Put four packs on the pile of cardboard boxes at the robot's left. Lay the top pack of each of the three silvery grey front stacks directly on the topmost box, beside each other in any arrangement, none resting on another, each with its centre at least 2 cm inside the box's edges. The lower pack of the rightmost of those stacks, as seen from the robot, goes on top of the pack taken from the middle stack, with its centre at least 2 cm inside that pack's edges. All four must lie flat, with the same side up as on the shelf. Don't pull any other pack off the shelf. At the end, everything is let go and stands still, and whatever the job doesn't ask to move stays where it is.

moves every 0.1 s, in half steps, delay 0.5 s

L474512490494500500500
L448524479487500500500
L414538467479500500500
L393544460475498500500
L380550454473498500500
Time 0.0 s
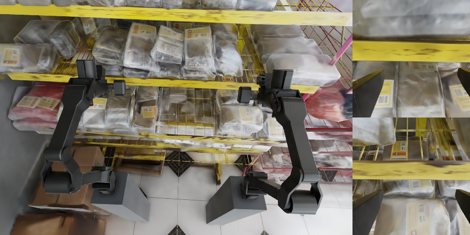C556 R582645379504561579600499496086 L426646391501564577600500499086

L381554452471500499500
L377552453471500499500
L377552453471500499500
L384548455473498500500
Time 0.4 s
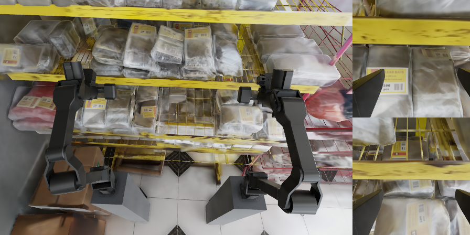C556 R582645379504561579600500496086 L413651386500572570600500500086

L396542459475498500500
L423532471481500500500
L446522479487500500500
L475510492
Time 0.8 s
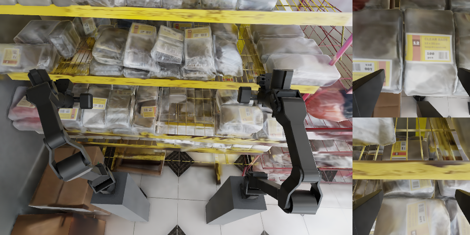C556 R582645379504561579600500496086 L388662376500584554600499501086

L492504498
hold
hold
hold
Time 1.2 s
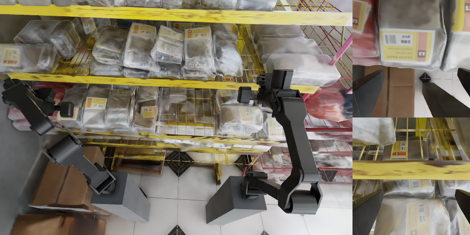C556 R582645379504561579600500496086 L369671369500592540600499501086

hold
L499526502496500501500
L499550504489502501500
L496574505484502499500
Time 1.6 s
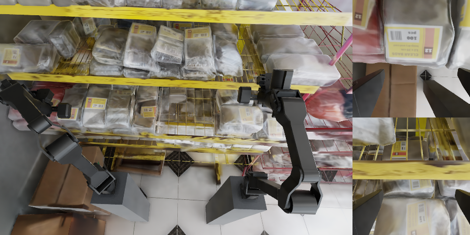C556 R582645379504561579600500496086 L368671368501592539600499502086

L496584505481502500500
L498582514484502499500
L496574518485500500500
L498548525491500501500
L499526529
L500506521498500499460
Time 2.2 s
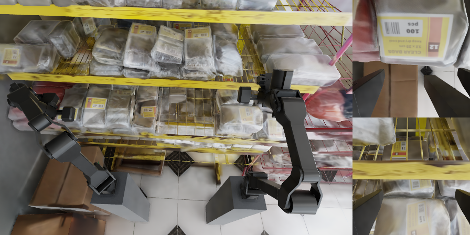C556 R582645379504561579600500496086 L367684369501595530600499500086

L498502508499500497460
L500502500500500500460
L500500500500500500460
L500500500500500500460
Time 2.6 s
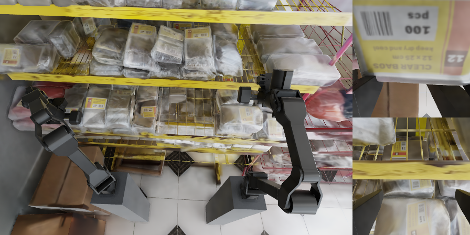C556 R582645379504561579600500496086 L367695373501597523600500499086

L498500499500500500460
L500500500500500500460
hold
hold
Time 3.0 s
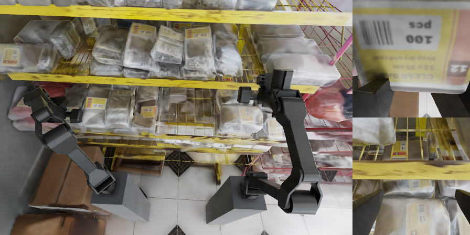C556 R582645379504561579600500496086 L367695374501597523600499499057

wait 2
L500476494
L500454487504500499490
L498428472
L498414460506500502490
L496432425
L495456398504500499490
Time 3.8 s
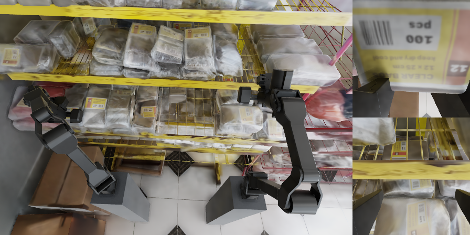C556 R582645379504561579600500496086 L367694374501598522600499499057

L494482379
L494494372
L495500370
L495500370
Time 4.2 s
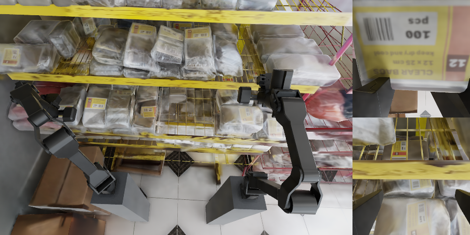C556 R582645379504561579600500496086 L367682367501597524600499500057

L490504371
L485510374501502503490
L463548413
L440580450
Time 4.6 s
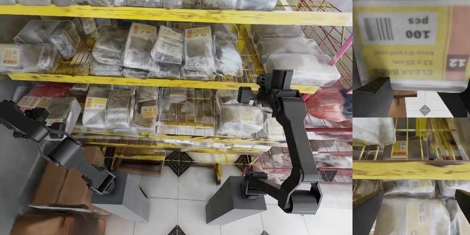C556 R582645379504561579600500496086 L365678339502597526600498500057

L428602488
L424604503
L424606514
L424608514
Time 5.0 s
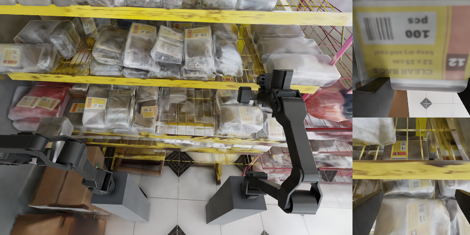C556 R582645379504561579600500496086 L362681315502597526600499498057

L424608514
L424606514
L425602512
L427600511500498500490
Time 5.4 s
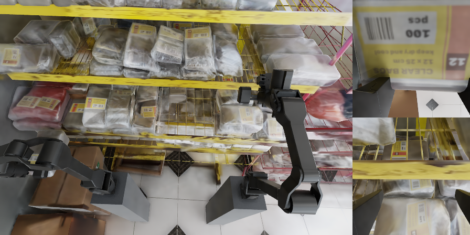C556 R582645379504561579600500496086 L347703314502596526600498498057

L436584511
L446570510
L462550507
L473536506
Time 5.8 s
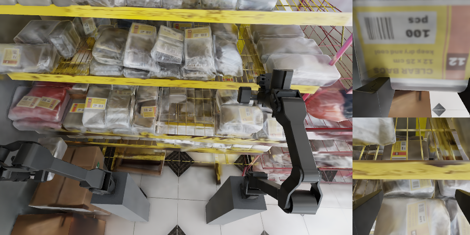C556 R582645379504561579600500496086 L335723316502596526600498498057

L487516502
L493504502
hold
L497496501
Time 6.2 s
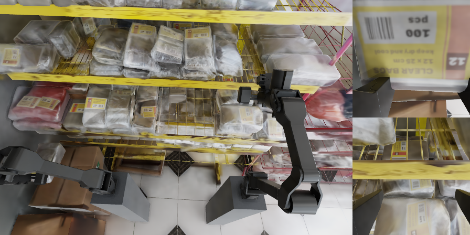C556 R582645379504561579600500496086 L324740317503597526600498499057

hold
hold
hold
hold
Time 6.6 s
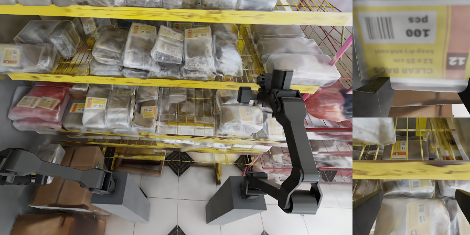C556 R582645379504561579600500496086 L321743318502597526600498499057

L500522519506500500490
L501548538511500499490
L503568551515500500490
L503576556515498498490
L501576544513498500490
L501572530509500499490
L498556514
L501546504
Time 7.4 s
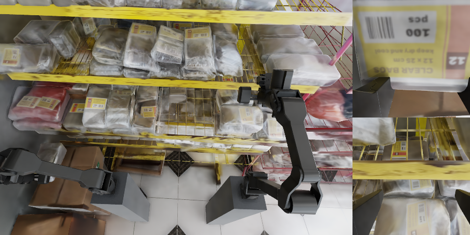C556 R582645379504561579600500496086 L321751324502595532600498499057

L500526500500500500530
L497508501499500502530
L501502498497500501527
L503502499500500500506
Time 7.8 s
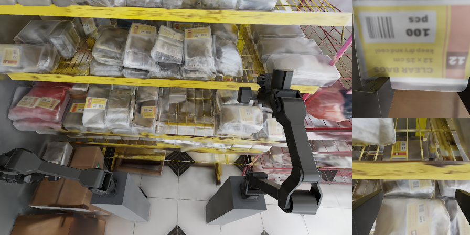C556 R582645379504561579600500496086 L322765330503593538600497500057

L504504499
L503504499
hold
hold
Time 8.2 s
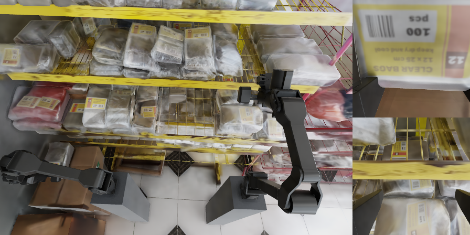C556 R582645379504561579600500496086 L321767331501592539600499500088

hold
hold
hold
hold
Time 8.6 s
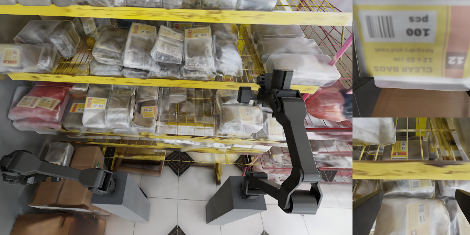C556 R582645379504561579600500496086 L322768331502592539600498500086

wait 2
L501474492
L500448485498500499500
L500414479
L508396475
L526386485497500501500
L542384494
L562388511
L573390521
L581394523
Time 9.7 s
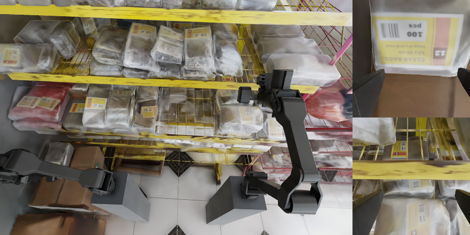C556 R582645379504561579600500496086 L322753327502593538600497500086

L576392524500502500500
L578392525
L578392525
L581398530
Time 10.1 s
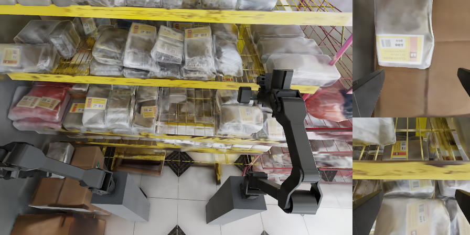C556 R582645379504561579600500496086 L330732327501593537600499500086

L583400535
L590408541
L592414548
L596426555503500499500
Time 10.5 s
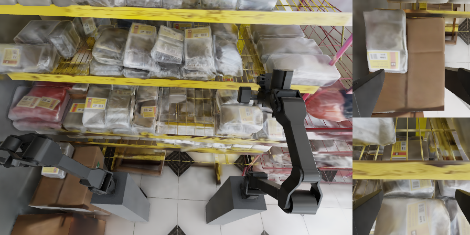C556 R582645379504561579600500496086 L345710333502593537600499499086

L598432560
L600442567
L601448572502502501500
L592458567
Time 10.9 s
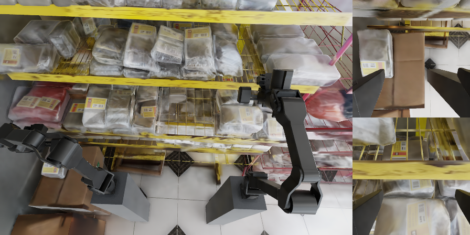C556 R582645379504561579600500496086 L364688342501593537600499499086

L585466563
L561476546503498499500
L540482532
L519490514
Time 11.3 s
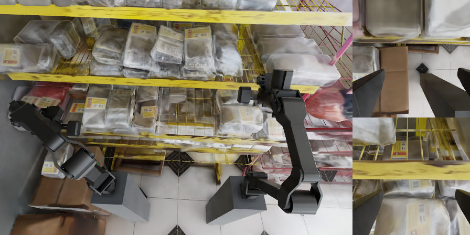C556 R582645379504561579600500496086 L382677354502593537600499498086

L507498504
hold
hold
hold
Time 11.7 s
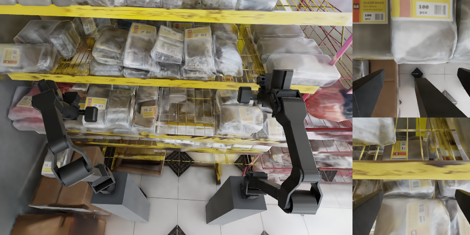C556 R582645379504561579600500496086 L397671365502592539600499498086

L502526501496502501500
L501552504491502501500
L501576504487500500500
L498586506485500502500
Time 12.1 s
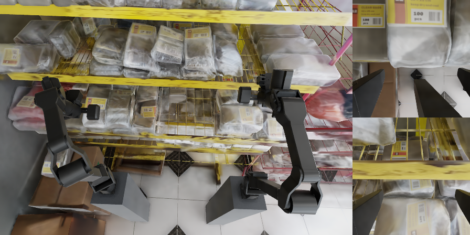C556 R582645379504561579600500496086 L398670366501592539600499499086

L499582510487500500500
L501574517489500501500
L500550525494498500500
L501526530
L500508519498500499460
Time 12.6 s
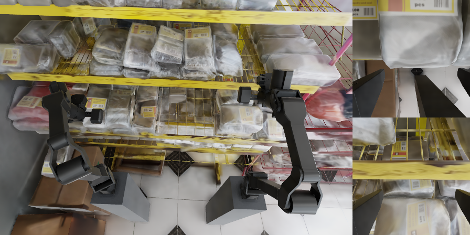C556 R582645379504561579600500496086 L398684367501595531600499498086

L499502508500500500460
L499498502502500501460
L500500500500500500460
L499498502500500500460
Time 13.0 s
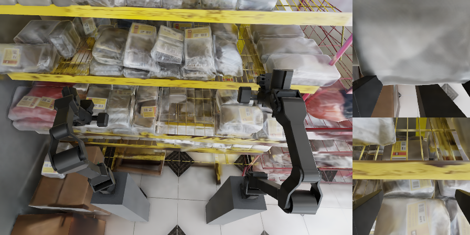C556 R582645379504561579600500496086 L399694370501597526600499498086

L500498500500500500460
hold
hold
hold
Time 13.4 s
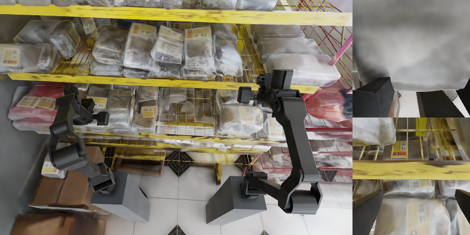C556 R582645379504561579600500496086 L398695372501597526600499498057

hold
L499476496
L499452489502500501490
L500426481504500501490
L496412478506500502490
L489418448506496500490
L482430423506490500490
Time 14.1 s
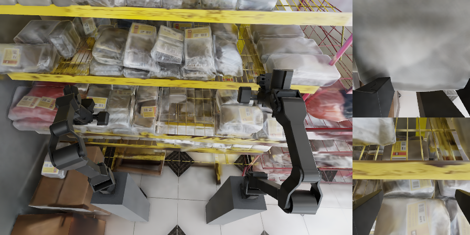C556 R582645379504561579600500496086 L398695372501597525600499498057

L474462397502484501490
L470482382500482500490
L464498375502478501490
L459504376502472501490
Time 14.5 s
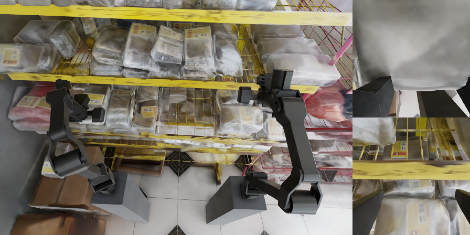C556 R582645379504561579600500496086 L397679366500596528600500500057

L453512395502464501490
L449520408500458500490
L449526429500456500490
L449526442502456501490
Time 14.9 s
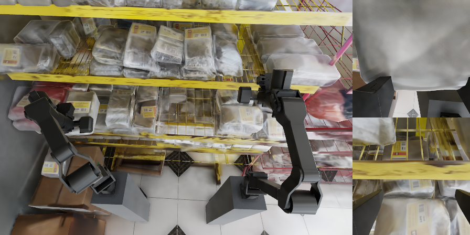C556 R582645379504561579600500496086 L391673342497596528599500513057

L450530453502456501490
L449532455502454501490
L450540459500454500490
L449544461500454500490
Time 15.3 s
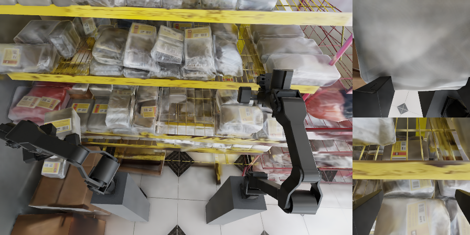C556 R582645379504561579600500496086 L381677323489596526592500540057

L451556463500454500490
L450564465502456501490
L451582470500456500490
L452592474499454502490
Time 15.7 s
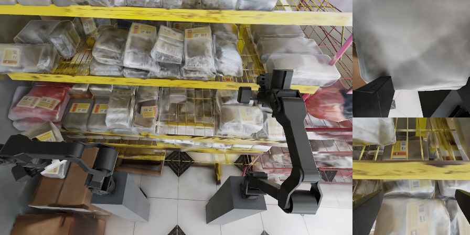C556 R582645379504561579600500496086 L371684314481596522575499566057

L454608479499456502490
L455618484502458501490
L460620487502460501490
L461616490499462502490
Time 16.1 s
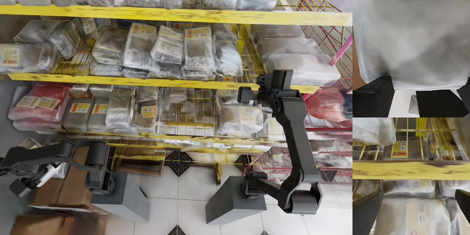C556 R582645379504561579600500496086 L362697307476596515551499586057

L465598491499468502490
L471582491500474500490
L479558493500480500490
L484542497499486502490
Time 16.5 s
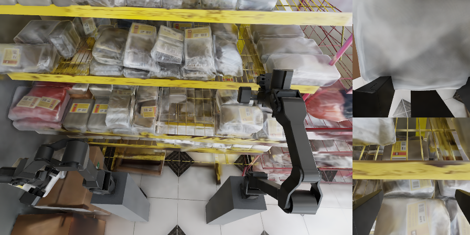C556 R582645379504561579600500496086 L354718303473596508526500596057

L488518498499494502490
L494504498
hold
hold
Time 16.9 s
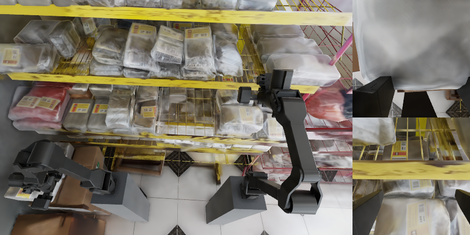C556 R582645379504561579600500496086 L349737301472596502506500600057

hold
hold
L496526501501500504490
L493554502500500506490
